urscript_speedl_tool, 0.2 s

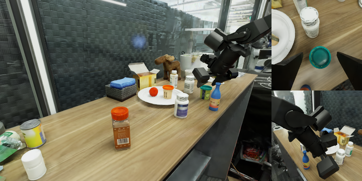R 313 211 600, -15 85 50, 96 1 28, 76. Camera 277, -1 36 93, 100 2 0

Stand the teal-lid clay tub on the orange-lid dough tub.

speedl(in_tool([-0.009, 0.000, 0.015, 0.00, 0.00, 0.00]), a=5)
rq_move(27)
